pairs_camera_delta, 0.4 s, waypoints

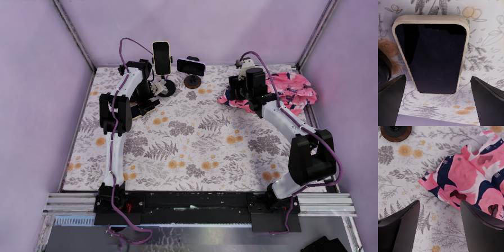R 206 -157 976, -20 -47 86, 97 -24 10, 56. L -237 -96 1125, 2 49 87, 45 77 -45, 86. Camera 955, -3 -50 -87

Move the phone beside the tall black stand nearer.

R: position x=+0 y=+0 z=+0 grip=+1 | L: position x=-5 y=+8 z=+21 rotation rx=-0.1 ry=-0.6 rz=-1.5
